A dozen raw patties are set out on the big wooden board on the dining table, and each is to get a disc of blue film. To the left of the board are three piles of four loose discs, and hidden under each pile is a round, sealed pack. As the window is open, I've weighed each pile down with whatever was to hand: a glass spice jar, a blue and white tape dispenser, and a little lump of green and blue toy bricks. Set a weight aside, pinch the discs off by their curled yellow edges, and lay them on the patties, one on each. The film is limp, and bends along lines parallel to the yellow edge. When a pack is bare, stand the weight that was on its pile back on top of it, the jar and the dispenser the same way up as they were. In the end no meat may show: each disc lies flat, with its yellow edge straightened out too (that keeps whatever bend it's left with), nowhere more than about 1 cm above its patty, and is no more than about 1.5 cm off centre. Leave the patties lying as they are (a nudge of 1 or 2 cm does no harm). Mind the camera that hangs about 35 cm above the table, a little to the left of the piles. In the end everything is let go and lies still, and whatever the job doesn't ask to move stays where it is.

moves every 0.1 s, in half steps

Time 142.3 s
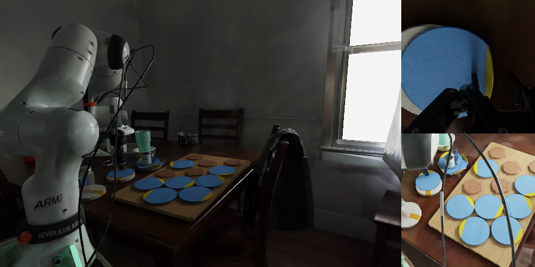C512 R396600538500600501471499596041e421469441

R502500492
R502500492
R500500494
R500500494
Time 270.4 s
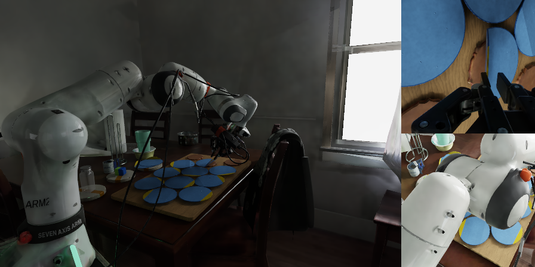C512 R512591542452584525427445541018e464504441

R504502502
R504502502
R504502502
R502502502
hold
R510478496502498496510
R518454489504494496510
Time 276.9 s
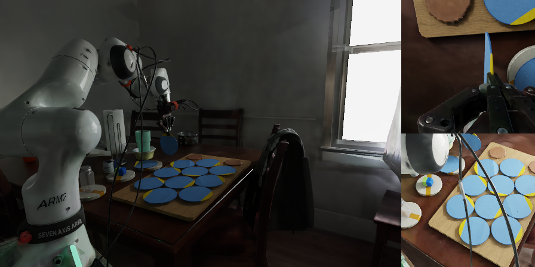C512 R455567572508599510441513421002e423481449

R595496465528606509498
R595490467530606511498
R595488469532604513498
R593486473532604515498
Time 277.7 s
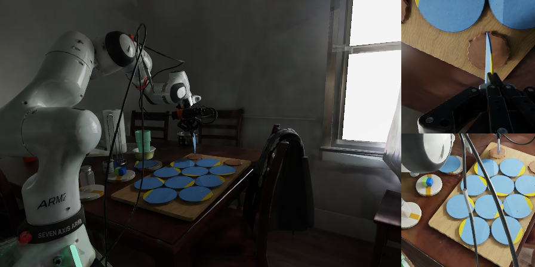C512 R488568566517595527402514512002e427475445

R600488501539600525498
R604490509541598527498
R609494517543598529498
R613498522543596529498
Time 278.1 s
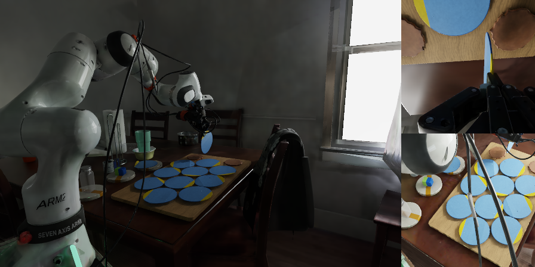C512 R503567564520591536418495558002e430476445

R615498530545596531498
R617496540545594531498
R618494548547592533498
R618494552549590534498
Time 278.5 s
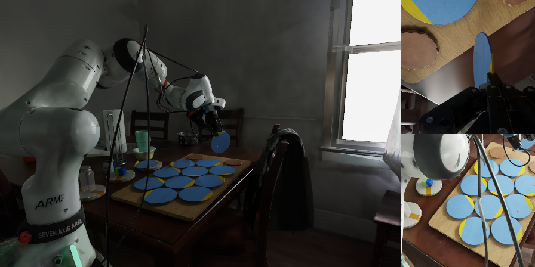C512 R520568566524587543455470584002e435482447

R620494554549590536498
R620494554551588538498
R620494556551586540498
R618494558553584540498
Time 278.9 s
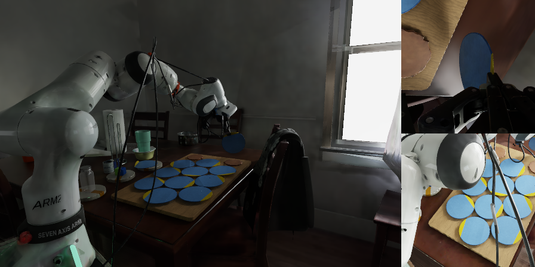C512 R537568569528582550502447585002e443492450

R591504535549572536498
R562514514543560531498
R522522493529538521498
R489524480517522515498
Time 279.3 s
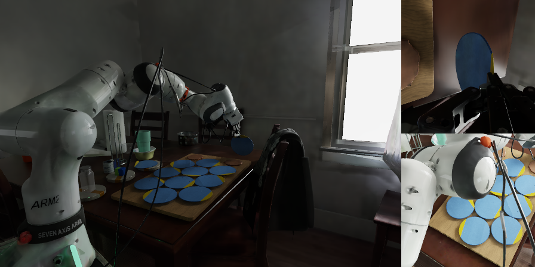C512 R547572568532577555531436570002e448500450

R465522459506512512498
R450522440498508512498
R439518422494504510498
R431518412492502510498
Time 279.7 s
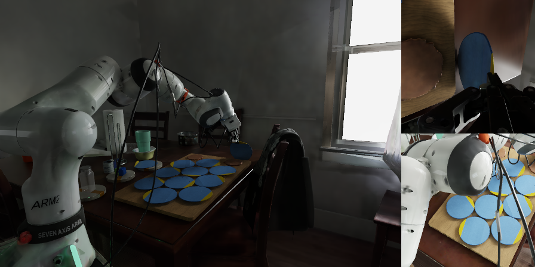C512 R544578561531579553536439570002e445495450

R429522408492502510498
R429526408492502510498
R437530416492502510498
R444532426494502508498
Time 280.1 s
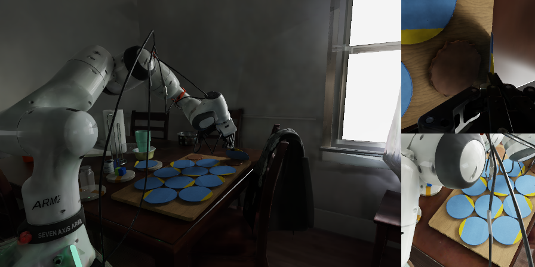C512 R537585549527583548539445574002e442487448

R454526439498502506498
R464520451
R473508465
R479498475
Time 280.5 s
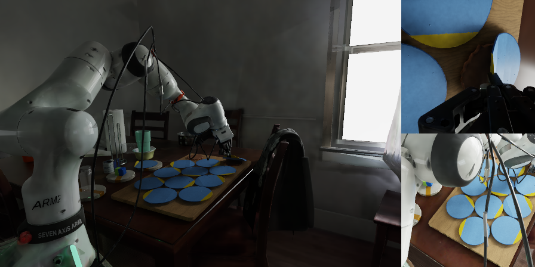C512 R532591543526585546539447575002e440484446

R487488484
R494482490506502502498
R498480494506502502498
R500480494506502502498
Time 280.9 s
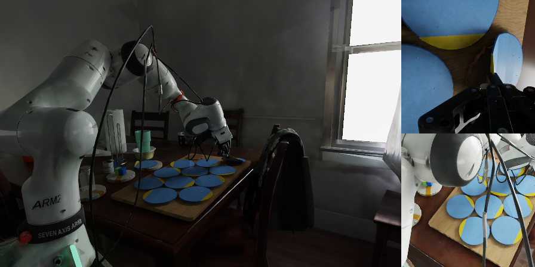C512 R531591542526585546539448576002e440482446

R498482496506504502498
R498482496506504502498
R498484496
R498488496
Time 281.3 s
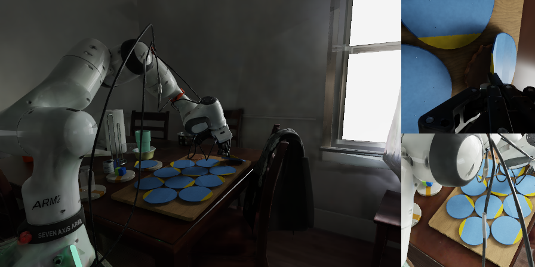C512 R531589542526584547541446574002e440481445

R500494498
hold
hold
hold
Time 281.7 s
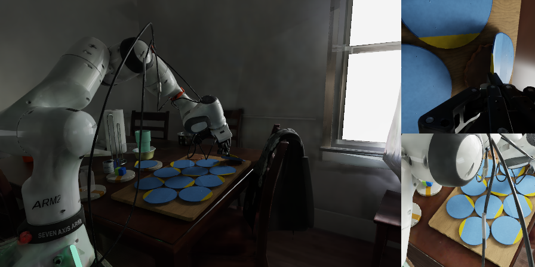C512 R531589541526584548541446573002e440480445

hold
hold
hold
hold
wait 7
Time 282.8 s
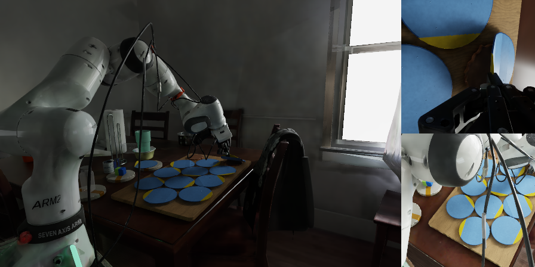C512 R531589541526584548541446573002e440480445

hold
hold
hold
hold
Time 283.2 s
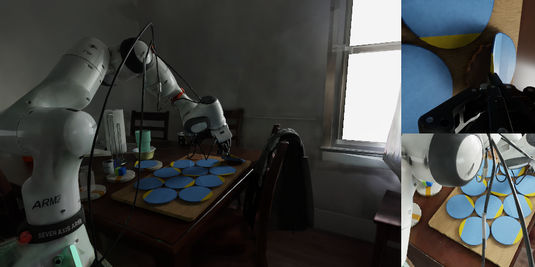C512 R531589541526584547541446574002e440480445

hold
hold
hold
hold
